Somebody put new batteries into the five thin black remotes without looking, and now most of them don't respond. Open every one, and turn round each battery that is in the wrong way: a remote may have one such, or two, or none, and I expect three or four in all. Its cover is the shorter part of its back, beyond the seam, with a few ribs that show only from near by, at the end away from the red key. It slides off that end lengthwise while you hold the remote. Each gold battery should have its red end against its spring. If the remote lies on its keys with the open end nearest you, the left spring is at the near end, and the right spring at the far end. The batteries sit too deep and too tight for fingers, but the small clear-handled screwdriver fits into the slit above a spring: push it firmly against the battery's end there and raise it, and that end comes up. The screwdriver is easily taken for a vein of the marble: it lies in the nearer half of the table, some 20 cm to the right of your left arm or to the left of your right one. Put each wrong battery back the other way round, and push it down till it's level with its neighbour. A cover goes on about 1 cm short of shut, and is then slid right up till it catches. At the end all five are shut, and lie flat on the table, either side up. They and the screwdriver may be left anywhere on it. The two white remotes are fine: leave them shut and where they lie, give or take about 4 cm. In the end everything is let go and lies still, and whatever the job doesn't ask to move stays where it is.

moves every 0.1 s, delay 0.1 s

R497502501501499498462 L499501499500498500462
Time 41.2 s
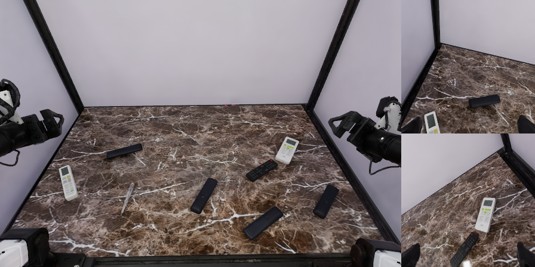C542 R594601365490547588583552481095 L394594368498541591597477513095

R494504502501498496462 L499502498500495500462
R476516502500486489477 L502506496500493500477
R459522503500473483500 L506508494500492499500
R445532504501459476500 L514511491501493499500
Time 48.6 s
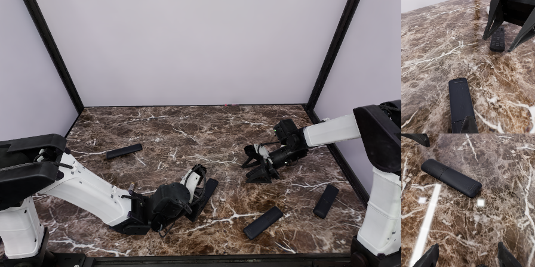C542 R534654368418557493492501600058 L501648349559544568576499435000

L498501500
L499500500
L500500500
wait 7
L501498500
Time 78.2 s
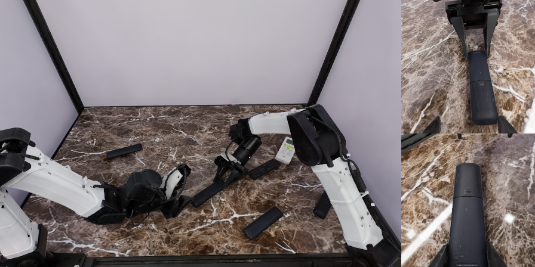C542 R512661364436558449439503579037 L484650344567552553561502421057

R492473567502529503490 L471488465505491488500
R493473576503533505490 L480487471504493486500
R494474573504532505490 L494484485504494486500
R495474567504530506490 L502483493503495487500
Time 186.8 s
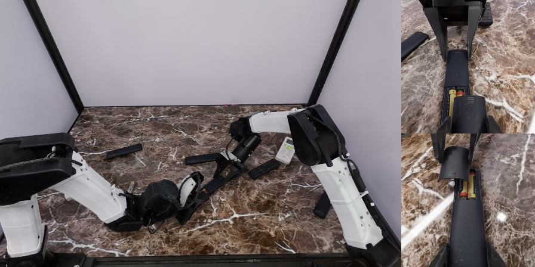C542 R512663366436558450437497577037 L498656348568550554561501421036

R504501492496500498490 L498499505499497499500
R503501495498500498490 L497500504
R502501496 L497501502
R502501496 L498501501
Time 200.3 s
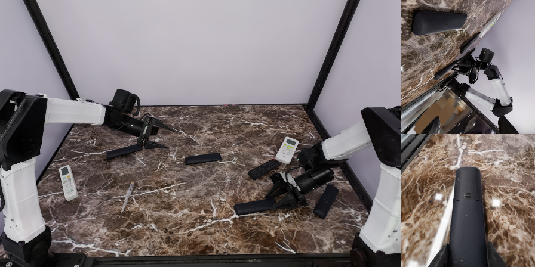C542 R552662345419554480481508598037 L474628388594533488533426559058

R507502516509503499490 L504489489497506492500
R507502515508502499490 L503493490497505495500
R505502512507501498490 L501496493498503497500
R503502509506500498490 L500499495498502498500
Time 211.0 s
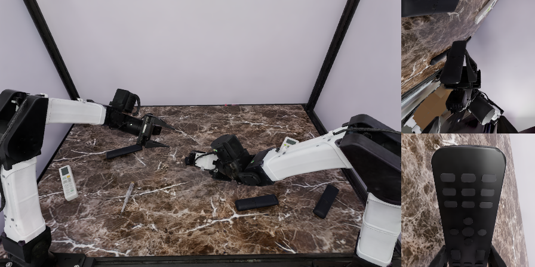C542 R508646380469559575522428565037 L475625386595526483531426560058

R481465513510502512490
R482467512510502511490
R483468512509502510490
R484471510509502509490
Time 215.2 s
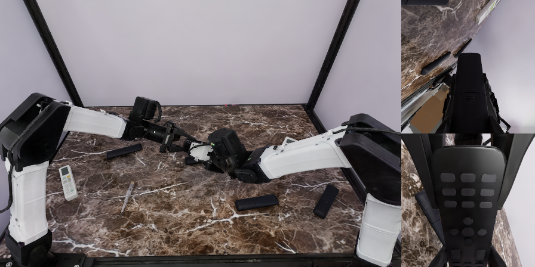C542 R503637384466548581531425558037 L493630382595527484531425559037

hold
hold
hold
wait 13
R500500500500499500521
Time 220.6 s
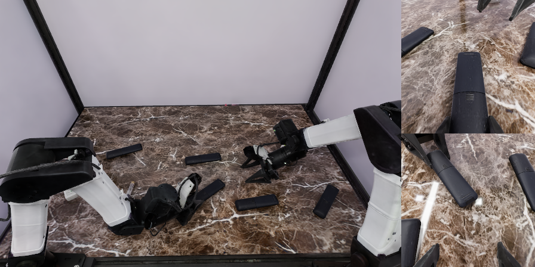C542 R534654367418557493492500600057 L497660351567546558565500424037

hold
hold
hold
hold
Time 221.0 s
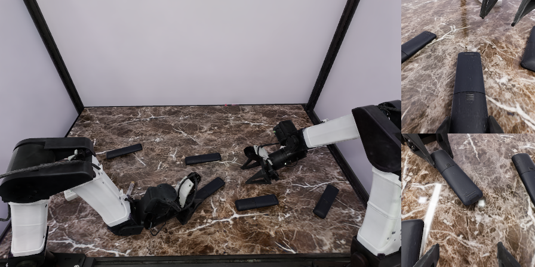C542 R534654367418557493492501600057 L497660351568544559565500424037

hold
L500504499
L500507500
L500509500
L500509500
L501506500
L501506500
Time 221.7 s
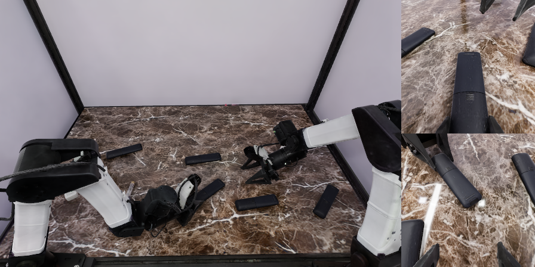C542 R534654367418557493492502600057 L497662351568544559565500424037

L500507500
L500508499
L499509499
L499510499
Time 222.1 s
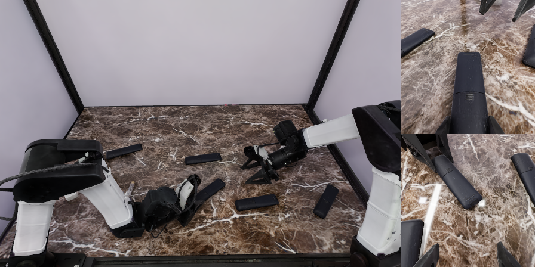C542 R534654367418557493492501600057 L498662351568543559565500424037

L498512499
L498513499499500503490
L498514498498500503490
L497515498498501504490
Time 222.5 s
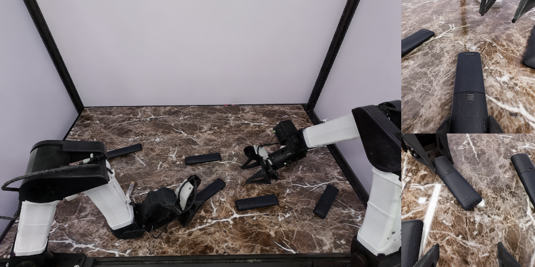C542 R534654367418557493492501600057 L498663351569541560566499425037

L497517498498501504490
L500500500500500500490
hold
hold
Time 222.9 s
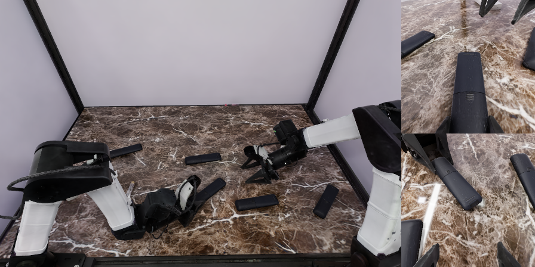C542 R534654367418557493492501600057 L498663352569540560566499425037

hold
hold
R497502494498496500511 L499501499499500501521
R493503489498492500511 L499500500499500501521
R489504484497485499507 L498503499498500503520
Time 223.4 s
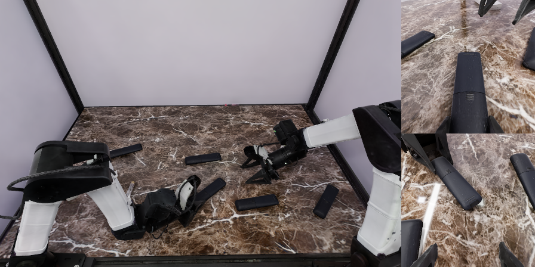C542 R534654367418557493492500600067 L498663352570540560566499425056

R485504482496479499500 L496507499497500506500
R480504486496473500500 L497504499497500506500
R479506487495471500500 L499501500497500505500
R479506486494469501500 L500500500497500504500
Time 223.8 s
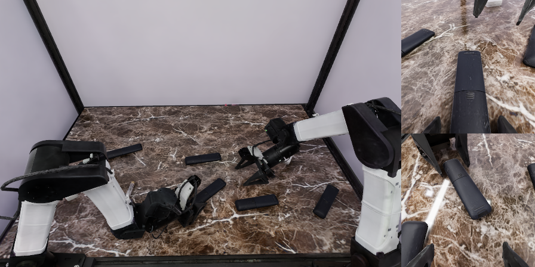C542 R528655366423559477471500596067 L498663351568543559566500424057

R480504484494468501500 L501499501498500504500
R478505486494471501500 L503496502
R477507488495474501500 L505494503499500501500
R478510490495480500500 L506494503
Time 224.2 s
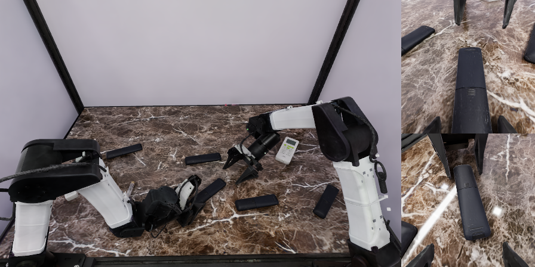C542 R520656367430558457446498584067 L497663351566546559565502424057

R479512492496485499500 L506494503
R483515492496490499500 L506494503
R484517493497493499500 L506494503
R490518491496496498500 L506494503
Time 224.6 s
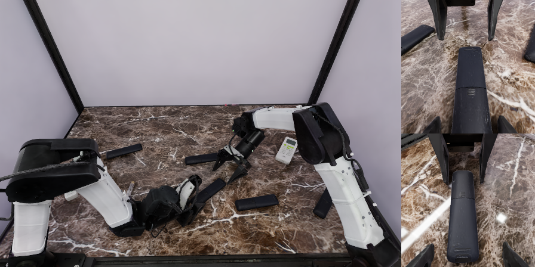C542 R513658367435557450437496577067 L497663351566547559565502424057

R494519491495497498500 L506494503
R497515493496498498500 L505494503
R499514495496498498500 L504494502
R499512496496499499500 L503495501
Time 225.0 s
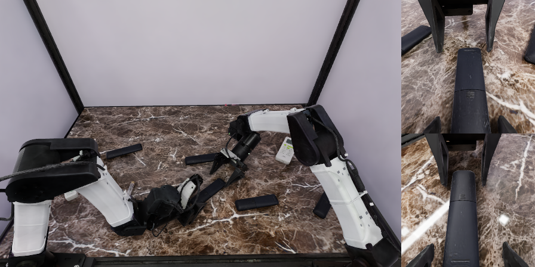C542 R512661366436557448436498576067 L498662351566547558565502424057

R499510496497499499500 L503496500
R499510496497499499500 L502498500
R499509496497499499500 L502498500
R499508496497499499500
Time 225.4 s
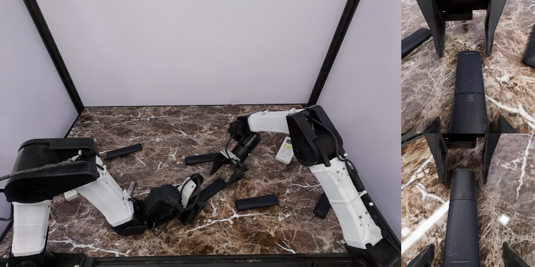C542 R512662366437557448436499576067 L498662351566547559565502424057

R498505497
R498500499
hold
R501499499
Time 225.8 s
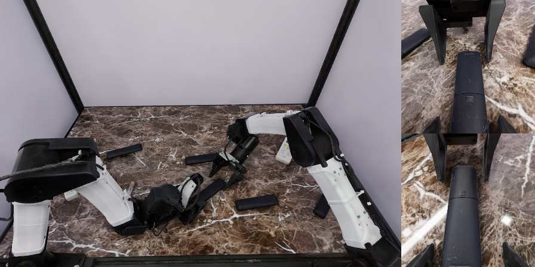C542 R511664365437557446435500576067 L498661351566546559566502424057

R501499499
hold
hold
hold
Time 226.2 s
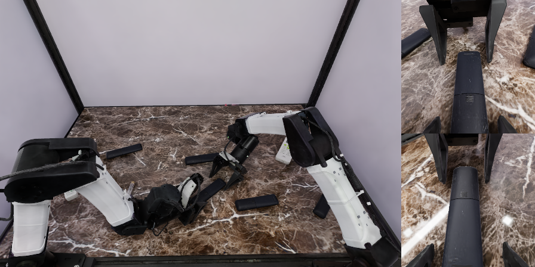C542 R511663365438556446435501576067 L498661351566546559566502424057

hold
R502500498500500500460 L500499501500500499460
R504500496500500500460 L500499501500500499460
R504500496500500500460 L500499500500500499460
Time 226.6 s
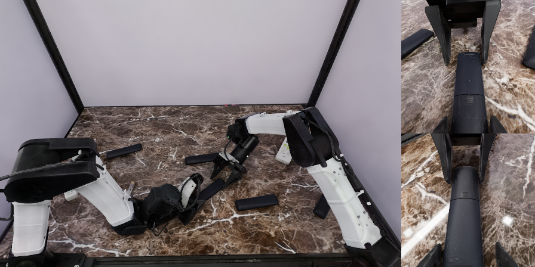C542 R512663365438556446435501576038 L498661352566546559566501425036

R503500497500500500463 L501500499500501499465
R503500497500500500463 L501499499500501500465
R503500497501500500463 L500499499500500500465
R503500497
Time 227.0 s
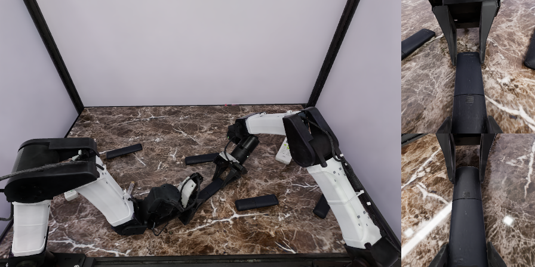C542 R512663365438556446435501576037 L498661352566546559566501425036

R503500497
R503500498
R502500499
hold
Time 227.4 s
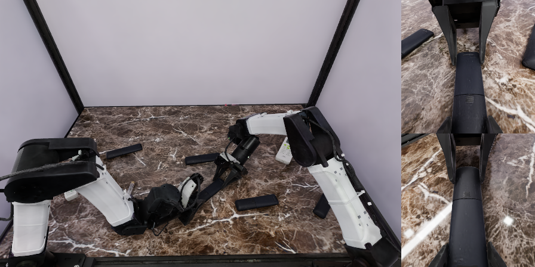C542 R512663364437556446435501576037 L499661351567546558565501424036

hold
hold
L493498495498500502490
L488497488497500504490
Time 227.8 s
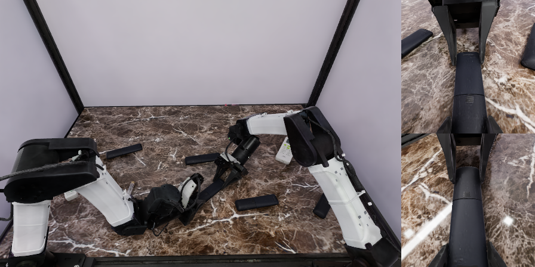C542 R512663364437556446435501576037 L499661351567546558565501424036

L482497483495499507490
R502500502 L477498479494499508490
R505502505 L475500478494499509490
R508506509504500498490 L473503476494499511490
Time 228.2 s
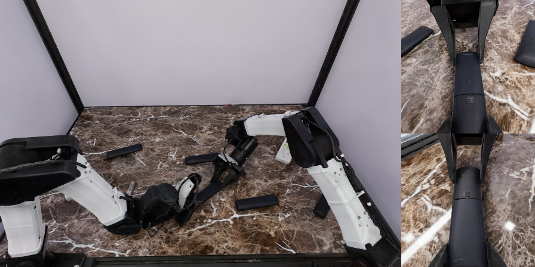C542 R509660360436551442434502575037 L496657347566551556565500424036

R511511513505501497490 L470508475494499513490
R514515516506501496490 L467512473493499515490
R517518520507502494490 L463515472493500516490
R519519522507502493490 L462517471493500517490
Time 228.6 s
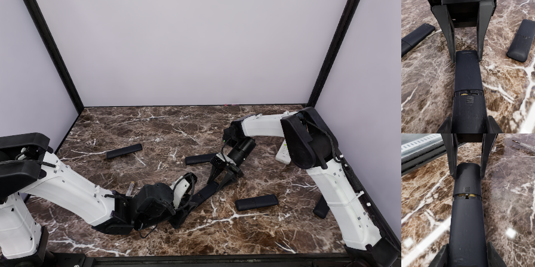C542 R510661360439555443432501574037 L491653341564556553564499423036

R508508512502503498490 L463519479494498517490
R498501501 L463525483494498519490
R495501498 L463528485495498519490
R495501498 L468527490496498517490
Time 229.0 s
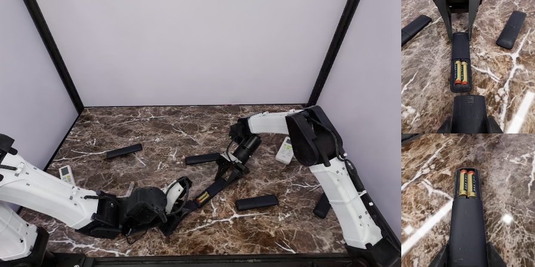C542 R514663364439558446434500575037 L487651335561561550564499423036

R495501499 L470526491497498516490
R495501499 L472524492498499515490
R495501498 L473522491498499514490
R496501498 L474520491498499513490
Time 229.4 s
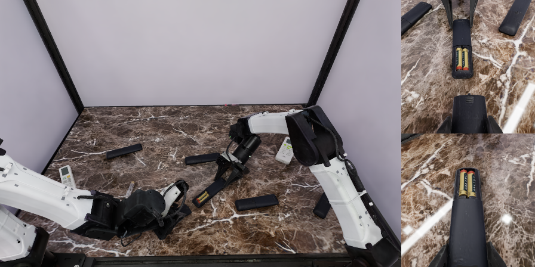C542 R513663364438558447434500576037 L483652333558565549564500423036

R497500498 L474520492498499513490
R499500498 L474521493498499513490
L476521495499499513490
L478521496499499512490
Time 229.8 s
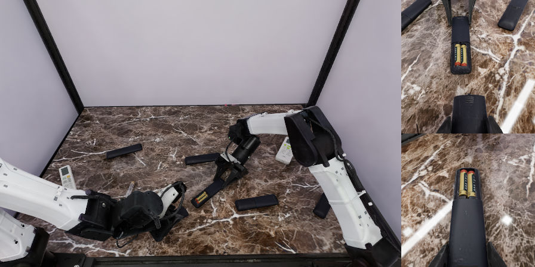C542 R512664364438557446435500576037 L482651332557567548564500423036

L480522497500499511490
L481521497500499511490
L482520498500499510490
L482519498500499510490
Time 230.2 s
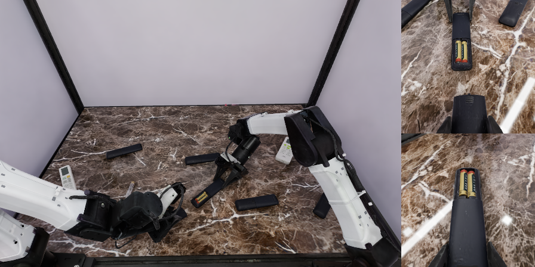C542 R512664364438557446435500576037 L481652331555568548564501423036

L484518499500499509490
L489513499500499507490
L494509499500500504490
L497506500
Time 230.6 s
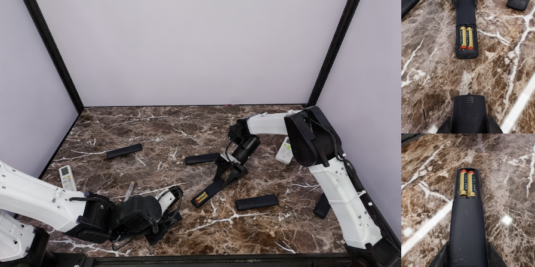C542 R512664364438557446435500576037 L477655331550572548565506424036

L499504500
hold
hold
L502498500
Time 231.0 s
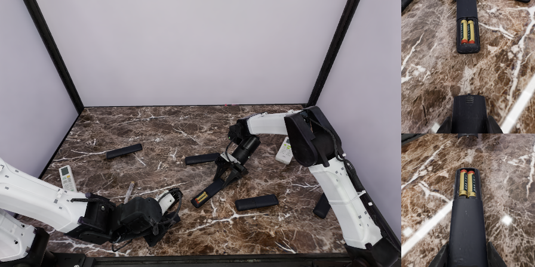C542 R512664364438557446435500576037 L476657331549573548565507424036

L502498501
L502498501
L502498501
L502498500
L502498500
L502498500
L502498500
L502498500
L502498500
L502498500
L502499500
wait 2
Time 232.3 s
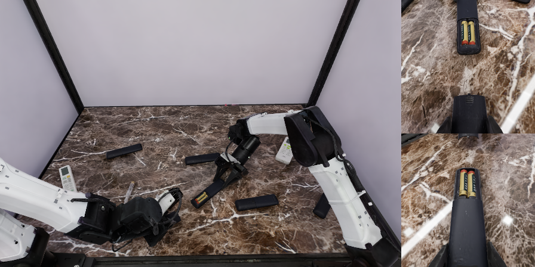C542 R512663364438557446435501576037 L476656331550572548565506424036

hold
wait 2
R501491500499502496490 L504494498499503499506
R502483499498504491490 L508488496499506497500
R500474497501509479490 L515482498500510491500
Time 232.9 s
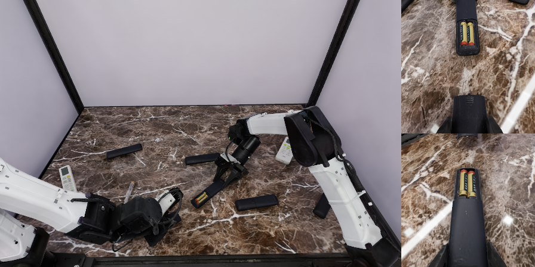C542 R513663363438557445436504576037 L477657330550573547563506423036

R497465497506514468490 L521476500501513485500
R488451499517523464490 L519477505503515481500
R480444503526532464490 L514484507505516480500
R475447507530544474490 L512487506507516480500
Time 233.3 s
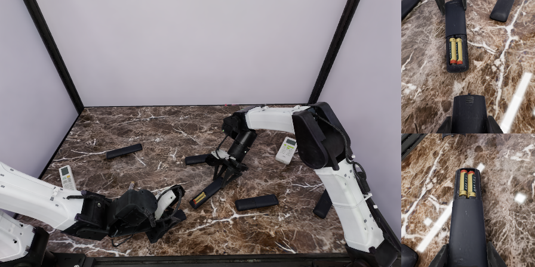C542 R511653358454578456449517584037 L480653331564565541554499416036

R472452514533552484490 L515485506509516479500
R475468515530559498490 L515489505509515480500
R474476518529562508490 L511496505509513483500
R474484518526560520490 L507502503508510487500
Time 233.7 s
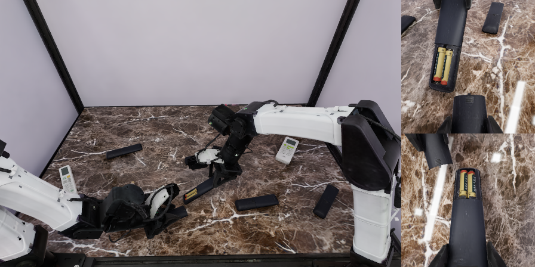C542 R507645351462592495489501599037 L481655334576554537545498411036

R470484518524556528490 L505504502507508490500
R470486520521551535490 L505503501505506492500
R469485521519547538490 L503504502504504493500
R471487521516543540490 L502505501502503496500
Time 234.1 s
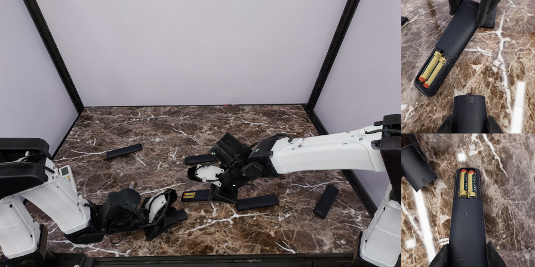C542 R505652346455586525531488594037 L481660334580550534540500408036

R474488519514539539490 L500508500500502498500
R479492516511534537490 L500503500
R481496514509530534490
R483502511508523527490
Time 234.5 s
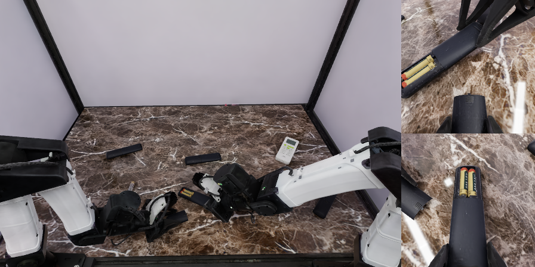C542 R502659344447573544558494581037 L481662335580549534539500408036

R488507507507517520490
R493507508506512513490
R498508508504508507490
R500504508503506504490
